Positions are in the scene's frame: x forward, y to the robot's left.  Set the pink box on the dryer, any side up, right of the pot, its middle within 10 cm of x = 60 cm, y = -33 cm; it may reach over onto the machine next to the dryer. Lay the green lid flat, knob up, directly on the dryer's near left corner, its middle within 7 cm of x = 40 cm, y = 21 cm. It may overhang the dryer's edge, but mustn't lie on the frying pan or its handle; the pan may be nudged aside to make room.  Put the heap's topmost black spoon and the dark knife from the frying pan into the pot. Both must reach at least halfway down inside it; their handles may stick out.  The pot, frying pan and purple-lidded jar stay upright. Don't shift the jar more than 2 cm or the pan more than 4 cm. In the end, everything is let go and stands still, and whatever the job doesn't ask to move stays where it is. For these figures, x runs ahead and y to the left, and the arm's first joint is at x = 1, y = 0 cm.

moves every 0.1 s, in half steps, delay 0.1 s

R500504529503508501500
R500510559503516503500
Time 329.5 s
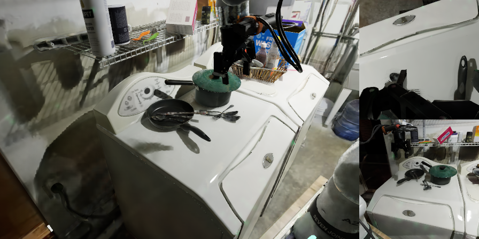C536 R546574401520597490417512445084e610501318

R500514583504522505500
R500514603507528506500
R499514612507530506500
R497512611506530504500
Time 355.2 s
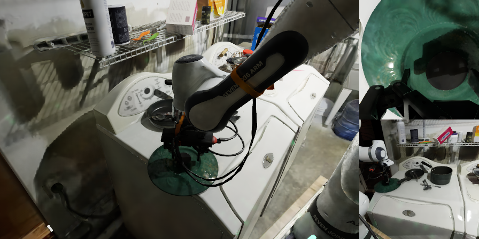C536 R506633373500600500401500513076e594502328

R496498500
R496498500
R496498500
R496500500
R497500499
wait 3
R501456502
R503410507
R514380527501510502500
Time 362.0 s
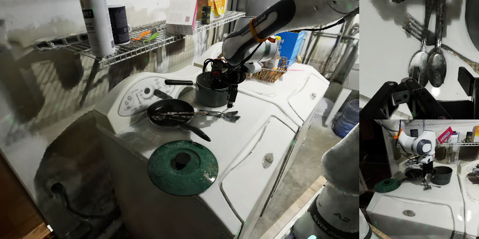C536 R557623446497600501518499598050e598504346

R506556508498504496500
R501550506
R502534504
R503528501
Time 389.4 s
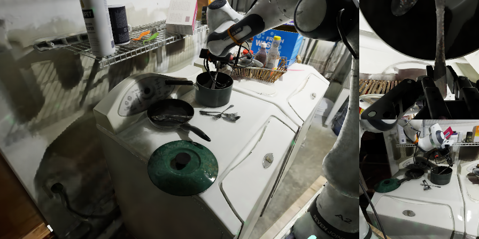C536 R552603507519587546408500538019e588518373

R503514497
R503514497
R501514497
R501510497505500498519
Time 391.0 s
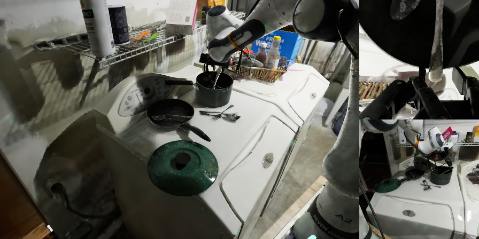C536 R552606507520586547408500538038e588519373

hold
hold
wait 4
R491464484500496504500
R481426467502492510500
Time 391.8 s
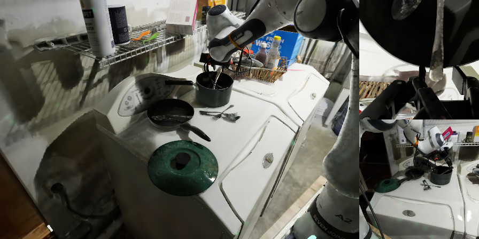C536 R553606506520586548408500538038e588518372

R476412465503480521506
R476414467503470531506
R485430476504464538510
R495448485504462538505
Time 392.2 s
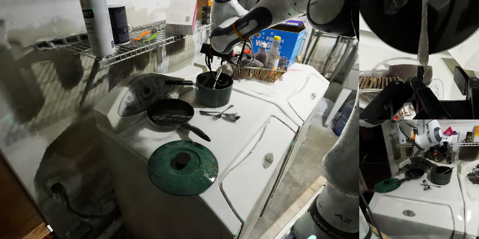C536 R548594504506586551405489530044e591513366

R497460493504462538507
R491464495504462540500
R488462499506462539508
R487458501508462538500
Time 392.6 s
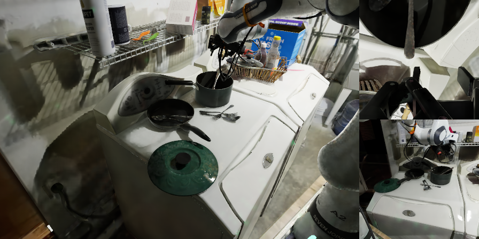C536 R546587503479584551406469513052e597510362

R488456503511462539507
R489454505511462539500
R489452505511462539507
R485450506511460539500
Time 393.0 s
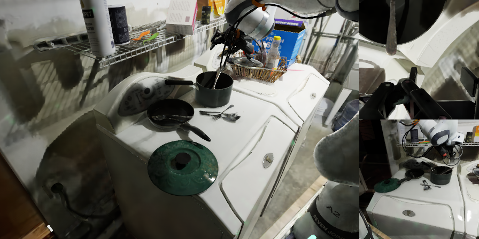C536 R545582502454575548413450495060e601509362

R481440511512460543507
R479436516515462544500
R478434520517464547508
R478436525517464549500
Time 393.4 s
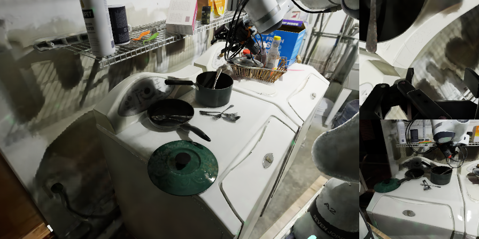C536 R543576501433562540427436478068e604509362

R479434527520466550507
R481430530523468551500
R481426532527474551506
R481422532530476552500
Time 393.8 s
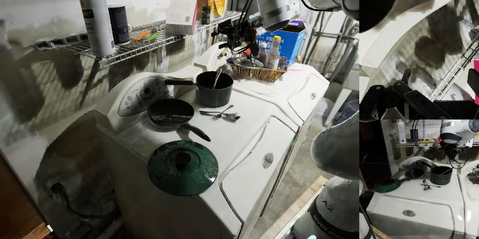C536 R540568501416543532447424463075e609512366

R483418531531480554506
R485416531532482553500
R475402533531486550506
R465390535529488546500
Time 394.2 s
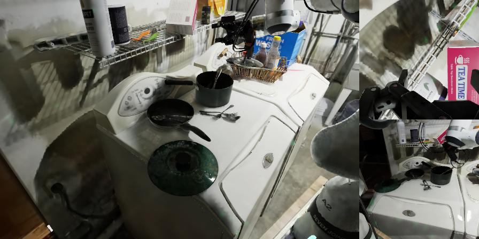C536 R536559502406519527469419449082e612515371

R474408531522492534500
R488434527515496524500
R502458525511498515500
R510472522507498512500
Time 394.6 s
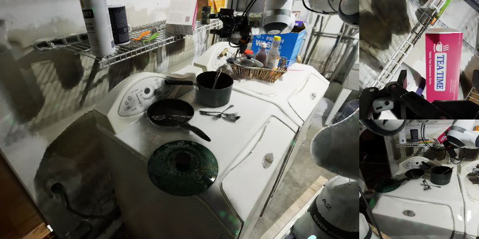C536 R531550504403506524481420443084e614517374

R511476519507500512500
R510478517507500510500
R509484516506500508500
R507488510505500507500
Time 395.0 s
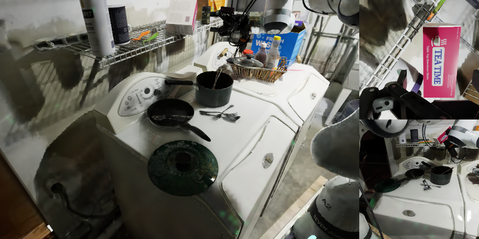C536 R532548506403503524484421441084e614518376

R504492505
R501496502
hold
hold
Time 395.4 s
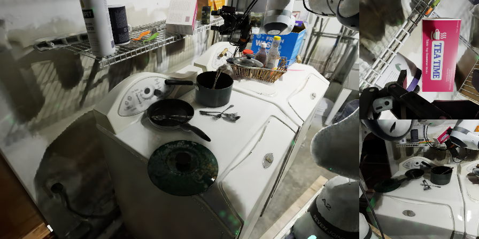C536 R533547507403499524486422439084e615520377

hold
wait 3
R489490500499498498500
R477476502501498497500
R449476509
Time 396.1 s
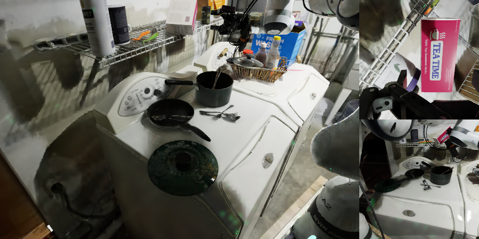C536 R532546507403499523486422439084e615520377

R426484515
R436496518
R435506522
R443510525
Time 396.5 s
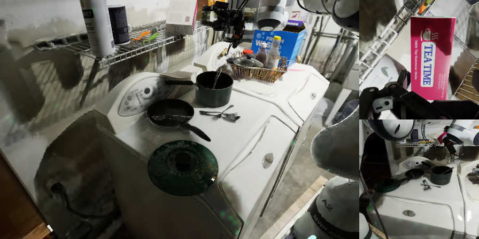C536 R524542507402498522487423437084e612520378

R457510526
R459508525
R462508523
R464506522
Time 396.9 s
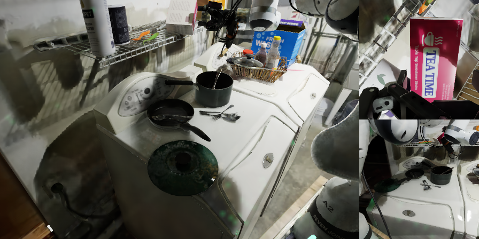C536 R517543508402498522487423437084e610522381

R465508520
R472508517
R475508518
R477508517
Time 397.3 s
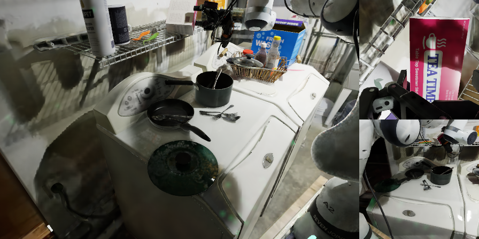C536 R513543510402498522488423437084e609524382

R475508518
R474508516
R478508514
R484508514
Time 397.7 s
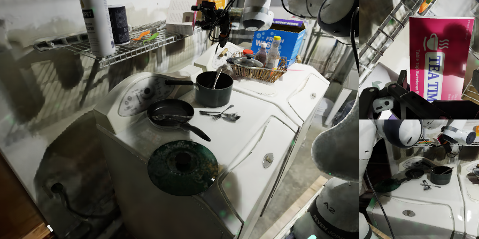C536 R511542510402498522488423437084e608525383

R490508511
R492510512
R491510510
R491510510
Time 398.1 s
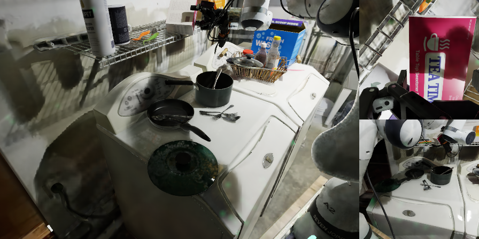C536 R510542511402498522488423437084e607525384

R492508508
R493504505
R497502503
hold
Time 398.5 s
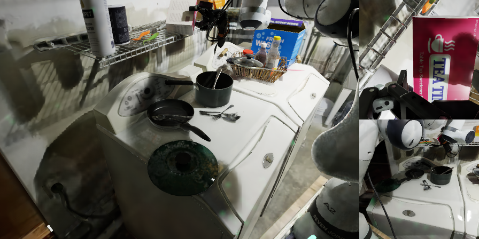C536 R509543512403500522486422439084e607526385

hold
R503502501502500499460
R502502499502498499460
R502502499502498499460
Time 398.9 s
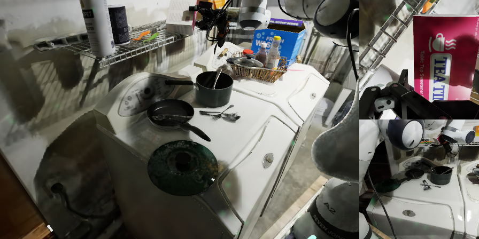C536 R509543512403500523486422439077e607526385

R501500497500498500460
R500500496500498500460
R498502496500498500460
R498502496500498500460
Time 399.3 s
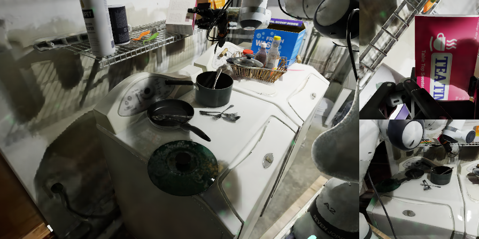C536 R509543512403500523485422439057e607527385

R498502496500498500460
R498502496
R498502496
R498502496
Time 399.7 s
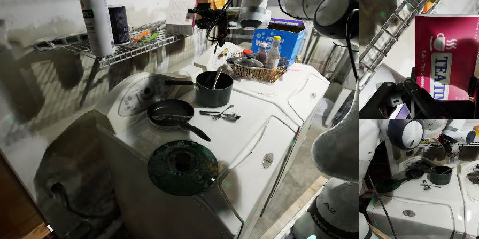C536 R509543512403500522486423438057e606527385

hold
R502484495
R505466491
R509450490
R513432490
R514438492
R514448492
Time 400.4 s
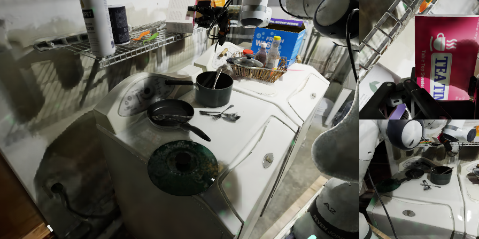C536 R509540511402500521487422439057e606526385

R512464493
R511472495
R511478495
R511478495
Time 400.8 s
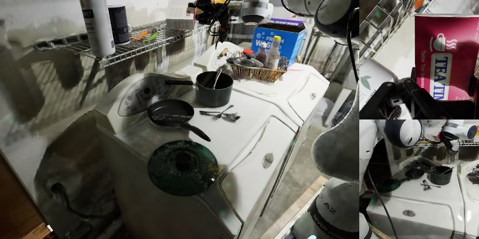C536 R510538511402501521486422438057e606525384

R509478496
R509482496
R505490496
R503498497
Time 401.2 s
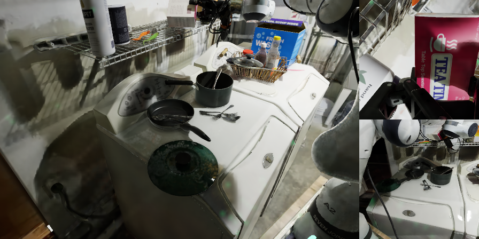C536 R511535511402501522486423438057e606524383

R501504497
R499506498
hold
hold
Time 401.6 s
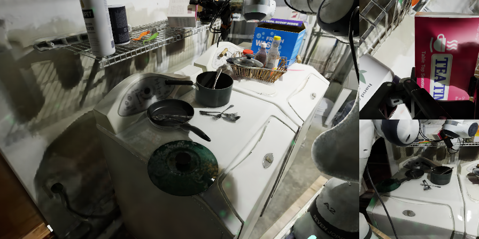C536 R511535511402501522486422439057e606524382

hold
hold
hold
hold
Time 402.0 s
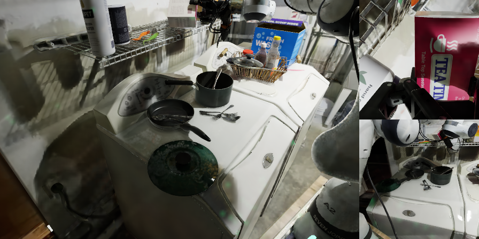C536 R511535510402501522486422439057e606524382

hold
hold
hold
R530500493
R558500487
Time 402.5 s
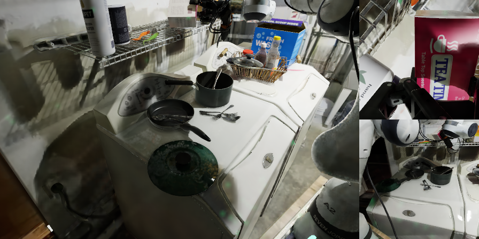C536 R511535510402500522486422439057e607523382

R583498481
R573498483
R574500478500500496490
R574502474499500494490
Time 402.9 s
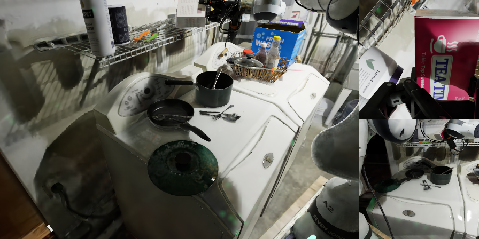C536 R522535509402499522487423438057e611521379

R582504472500500491490
R566504477499500492490
R571508477499500483490
R573512477500498476490
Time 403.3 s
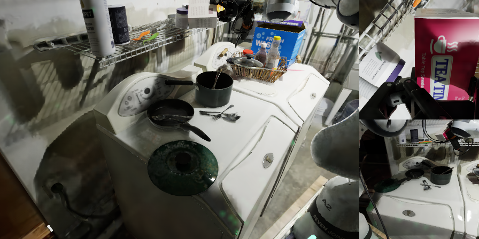C536 R534534506402502522485423438057e614517375

R579516476499498468490
R582528477497496458490
R581540480495496450490
R569550483495496445490
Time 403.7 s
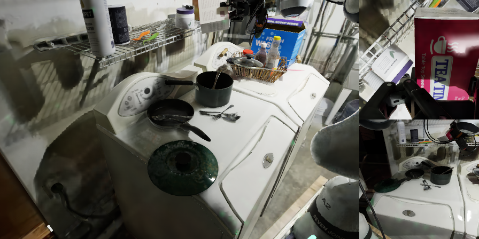C536 R545537503403516520475427436057e615515371

R559554489495496445490
R550554495497496444490
R545554502497498444490
R542552506497498444490
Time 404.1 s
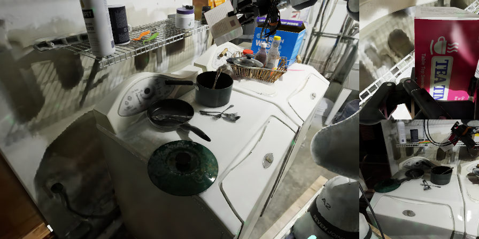C536 R555546499411542518458437435057e615513368

R540550506497498444490
R541548508499498444490
R543548509499498444490
R544548511501498443490
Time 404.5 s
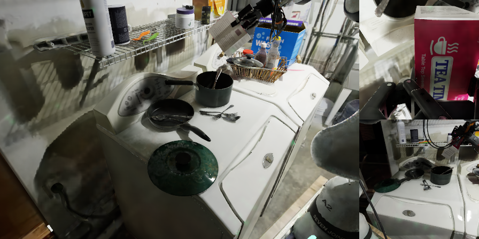C536 R561556498425565515444450434057e613513368

R544546511501498443490
R544546511501500443490
R544544511501500443490
R546544510503500442490
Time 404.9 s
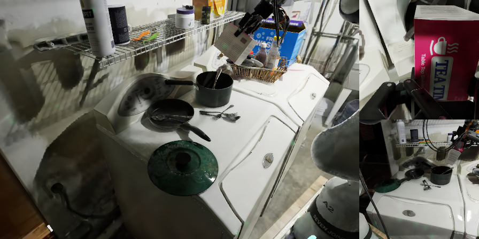C536 R568565497446583512434467432057e610513368

R547544512503500442490
R547548512505500441490
R547552512505498441490
R541566513505498447490
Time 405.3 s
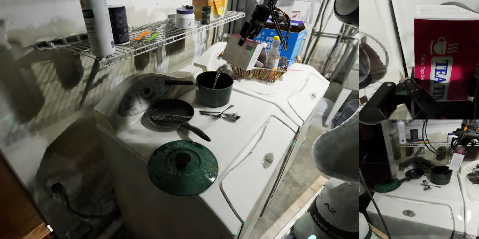C536 R575573495471595511430487430057e607513369

R537576514507500451490
R530574519508500459490
R521580523509500470490
R511582526510500478490
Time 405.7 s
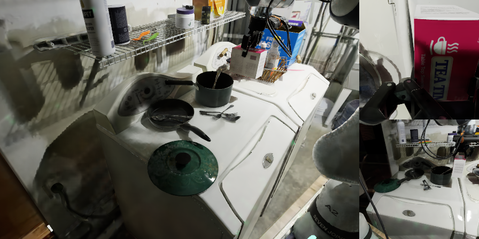C536 R581585493493599509430501429057e605513369

R506588528511502484490
R502568530510502487490
R498566529511502491490
R494560531510500493490
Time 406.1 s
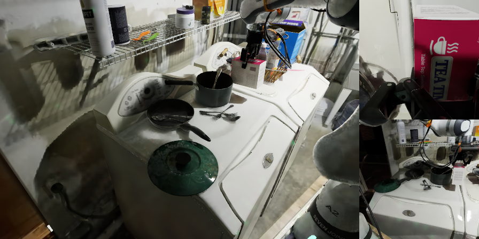C536 R584598493498600508430505429057e605514370

R491558530510500493490
R491554530510500493490
R490544533510500493490
R490530533510500493490
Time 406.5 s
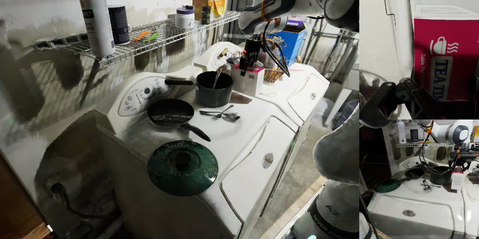C536 R584607493499600508430505429057e605515372

R490522533511500495490
R490518533511500495490
R490516531511500495490
R490516531510500493490
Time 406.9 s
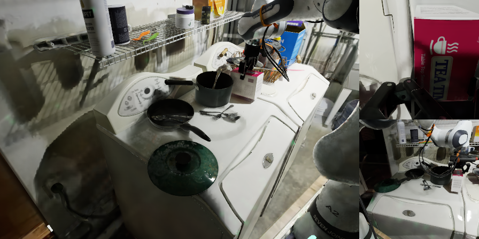C536 R584611493499600508430505429057e605516373

R488516532510500493490
R488516532510500493490
R489512533511500495490
R489510533511500495490
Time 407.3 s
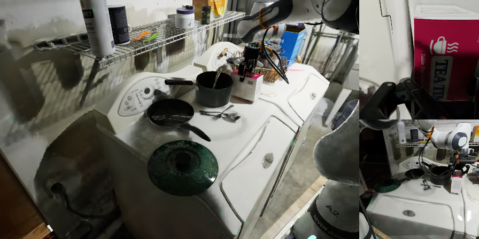C536 R584614493499600508430505429057e605516373

R490504533511500495490
R488504532511500495490
R488504532511500495528
R488504532510500493528
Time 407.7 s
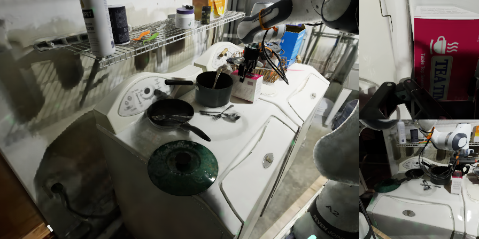C536 R584614493499600509430506429057e605516374

R489504529508500494528
R489502525507500495521
R491500519505500498512
R498502514
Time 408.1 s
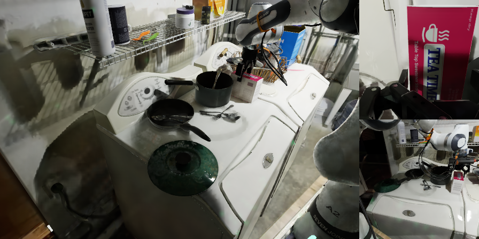C536 R583615495501599513430510429083e604517374

R502502510
R504504505
hold
hold
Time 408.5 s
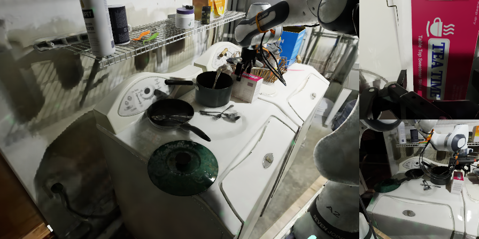C536 R583615497502599514430511429084e604517375

hold
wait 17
R500460491
R499424487
R500388480
